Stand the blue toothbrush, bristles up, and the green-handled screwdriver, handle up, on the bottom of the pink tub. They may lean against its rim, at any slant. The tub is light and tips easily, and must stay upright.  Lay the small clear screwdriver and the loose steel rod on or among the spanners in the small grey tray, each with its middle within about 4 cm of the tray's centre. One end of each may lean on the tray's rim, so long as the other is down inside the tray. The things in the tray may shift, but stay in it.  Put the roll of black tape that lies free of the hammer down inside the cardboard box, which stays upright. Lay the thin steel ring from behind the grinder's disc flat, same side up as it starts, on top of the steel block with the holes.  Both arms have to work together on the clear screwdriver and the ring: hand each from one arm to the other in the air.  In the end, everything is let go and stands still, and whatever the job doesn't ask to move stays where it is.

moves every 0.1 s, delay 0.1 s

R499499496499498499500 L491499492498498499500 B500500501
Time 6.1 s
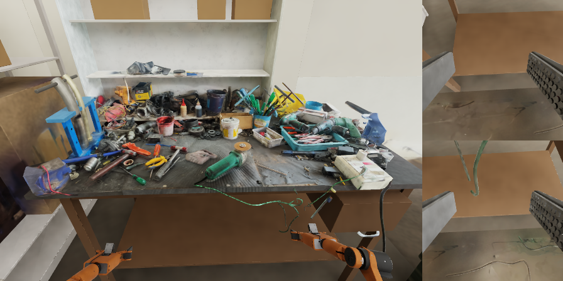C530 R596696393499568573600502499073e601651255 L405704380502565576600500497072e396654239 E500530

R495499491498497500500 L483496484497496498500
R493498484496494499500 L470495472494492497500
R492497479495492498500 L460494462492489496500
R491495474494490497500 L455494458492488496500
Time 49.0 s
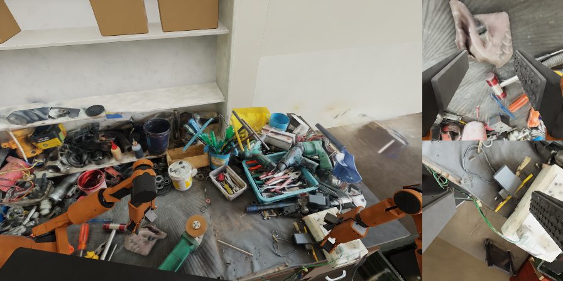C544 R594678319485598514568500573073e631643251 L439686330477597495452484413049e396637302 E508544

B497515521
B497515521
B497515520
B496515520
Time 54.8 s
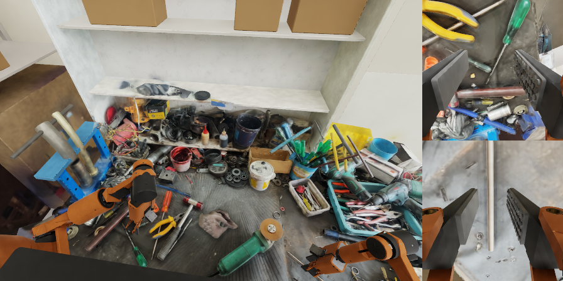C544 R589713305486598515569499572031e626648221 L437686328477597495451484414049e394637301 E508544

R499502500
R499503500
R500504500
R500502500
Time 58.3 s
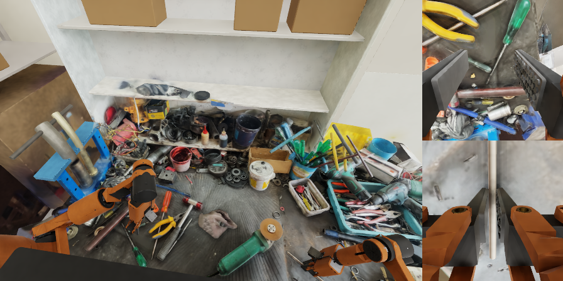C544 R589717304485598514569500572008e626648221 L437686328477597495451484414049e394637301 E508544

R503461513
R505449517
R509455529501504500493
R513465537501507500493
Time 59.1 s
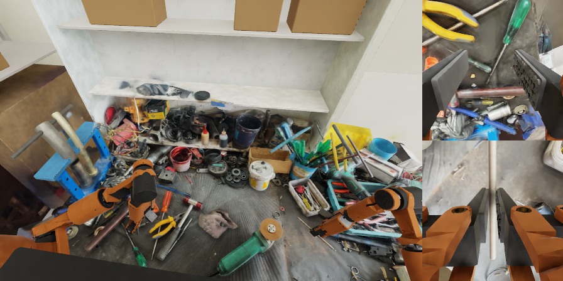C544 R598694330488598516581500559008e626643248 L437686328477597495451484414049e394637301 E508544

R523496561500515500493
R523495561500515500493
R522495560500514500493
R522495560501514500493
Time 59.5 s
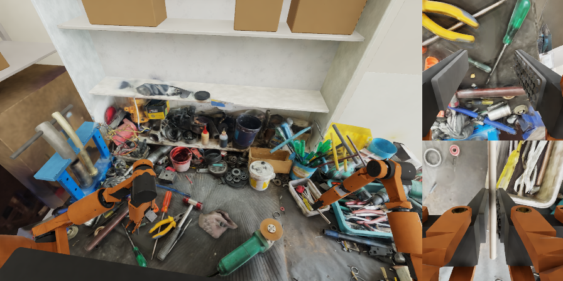C544 R609693355492598518592500540008e622637267 L437686328477597495451484414049e394637301 E508544

R519500552501512500493
R516505544500510500493
R508519526500506500493
R502528511
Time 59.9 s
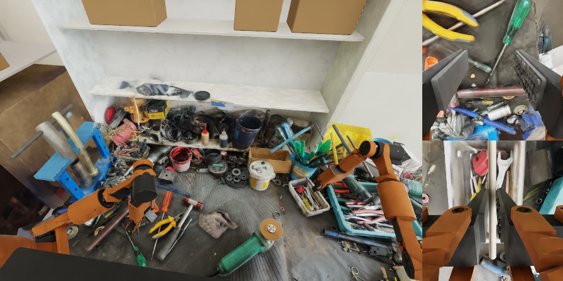C544 R616695375495598520597500524008e619628282 L437686328477597495452484414049e394637300 E508544

R500527501
R500518500
R500508500
hold
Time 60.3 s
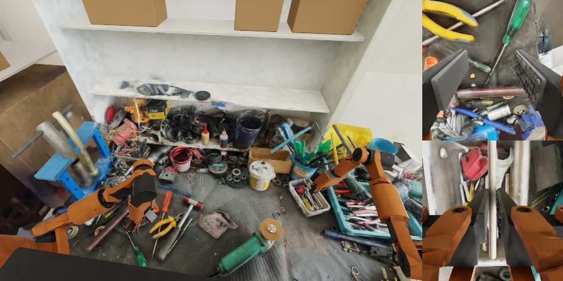C544 R617704376495598520597500522008e618628282 L437686328477597495451484414049e394637300 E508544

hold
hold
R499502500
R499504500
R500504500
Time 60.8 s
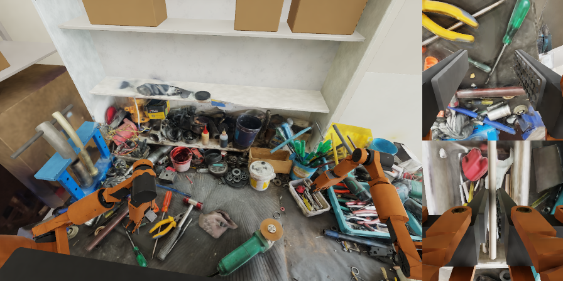C544 R617705376495598520597500523008e618628282 L437686328477597495451484414049e394637300 E508544

R500504500
R500502500
R500502500
R500503501
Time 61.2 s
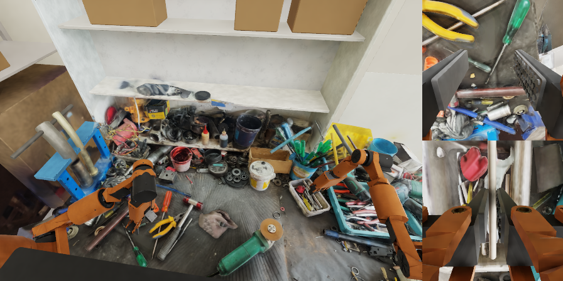C544 R617706376496598520597500523008e618628282 L437686328477597495451484414049e394637301 E508544

R500504501
R500500500
R500500500
hold
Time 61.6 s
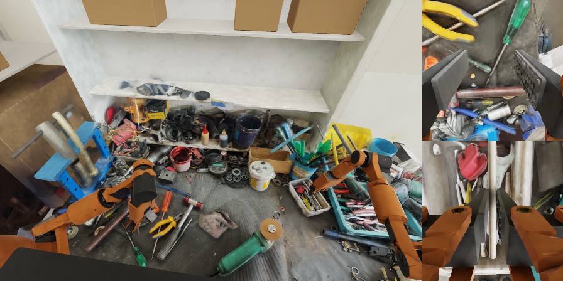C544 R617707376496598520597500523008e617628282 L437686328477597495451484414049e394637300 E508544

hold
hold
R500500500500500500514
R500500500500500500514
R500500500500500500512
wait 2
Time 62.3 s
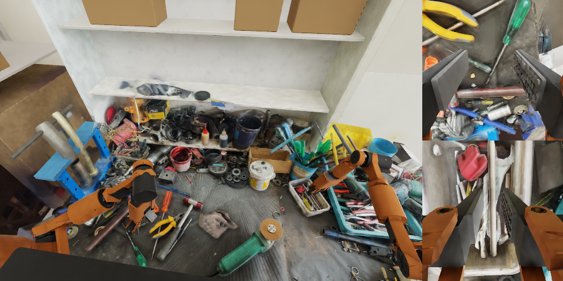C544 R617707376496598520597500523020e617628282 L437686328477597495451484414049e393637300 E508544

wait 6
R500486499 L499508493500504500500
R500472499 L497516486500508500500
R501461498 L493528474499513501500
R502453497 L490537467499517501500e481516463
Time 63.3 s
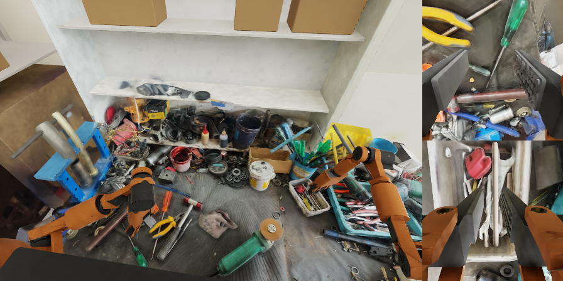C544 R616700375495598519597500524020e618628282 L436691324477597497445484418049e390639297 E508544

R501464498 L490535468500516500500e484518458
R501477499 L493531471500513500500
R500489500 L495521480500509500500
R500497500 L496513488500506500500e498509476
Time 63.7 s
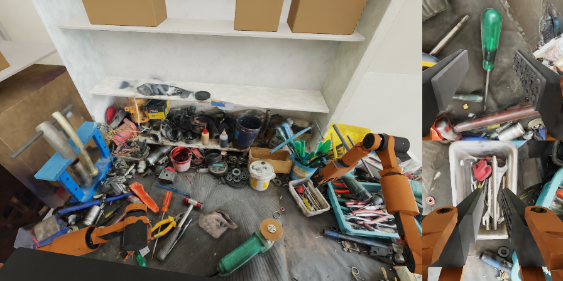C544 R617687375495598520597500523020e620626284 L433705312476597501429484432049e384644283 E508544

L498506495500503500500e503508481
L500502496
hold
hold
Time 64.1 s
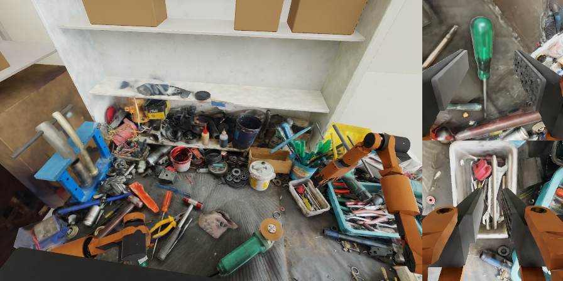C544 R617687374495598520597500523020e620626284 L432707309476597502425483436049e383646278 E508544

hold
L500510503
L499521506500501500500
L499521504e506507483
L499518501e510510477
L501511497499499500460
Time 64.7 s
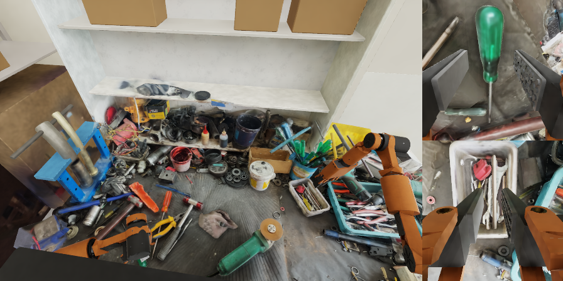C544 R617687374495598520597500523020e620626284 L432714312477597503425484436049e383647275 E508544

L501503499500500500460
L500500500500500500463
L500500500500500500476
L500500500500500500476
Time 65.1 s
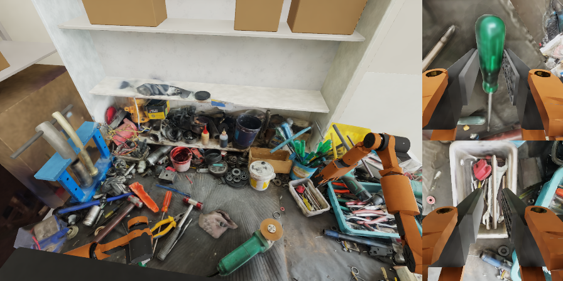C544 R617687374495598520597500523020e620626284 L432716311476597503425484436025e385648272 E508544

L500499500500500500476
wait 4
L503490499495499496490
L505479497491498492490
L513471493490497491490
L519468487490497490490e514502502
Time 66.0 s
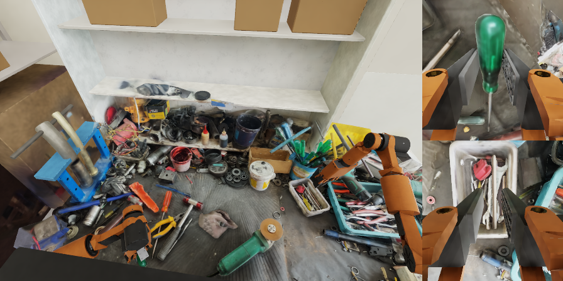C544 R617687374495598520597500523020e620625284 L433710309484598494425483436025e385648274 E508544

L527462501495490486490e518503501
L532458516500483484490
L533455527502480482490
L531453531503478481490
